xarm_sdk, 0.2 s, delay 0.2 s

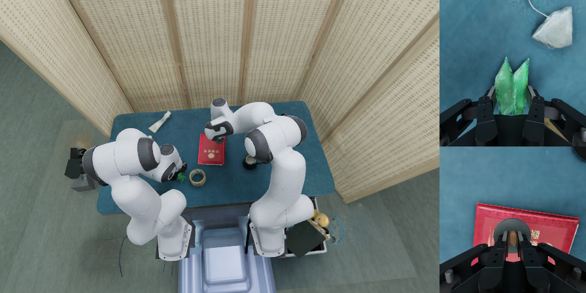R 516 -14 92, 0 1 -100, -100 -8 0, 12. L 301 237 20, 0 0 -100, 70 -72 0, 42. Camera -190 -9 1214, 50 0 -87, -4 -100 -2
right.set_servo_cartesian([516.4, -14.2, 91.6, 179.8, 0.4, -85.7])
right.set_gripper_position(118)
left.set_servo_cartesian([300.9, 237.5, 19.8, 180.0, 0.2, 44.3])
left.set_gripper_position(422)

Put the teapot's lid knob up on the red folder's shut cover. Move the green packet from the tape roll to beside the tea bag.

right.set_servo_cartesian([539.5, 10.0, 69.9, 180.0, -0.3, -82.0])
right.set_gripper_position(0)
left.set_servo_cartesian([303.4, 237.5, 19.8, 180.0, 0.1, 44.2])
left.set_gripper_position(623)
